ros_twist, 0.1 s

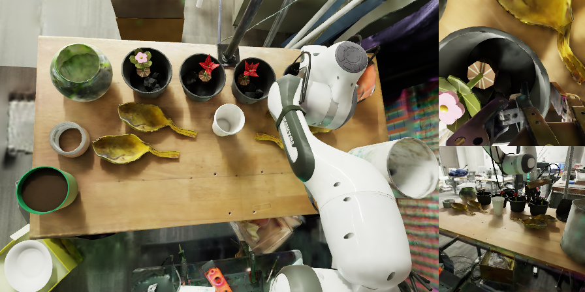R 741 -189 78, 12 -12 -99, -71 68 -17, 27. Camera 444 211 842, 16 -21 -97, -2 -98 21

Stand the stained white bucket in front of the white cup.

twist: {linear: {x: -0.009, y: 0.006, z: 0.057}, angular: {x: 0.00, y: 0.00, z: 0.00}}
gripper: {position: 0.027}
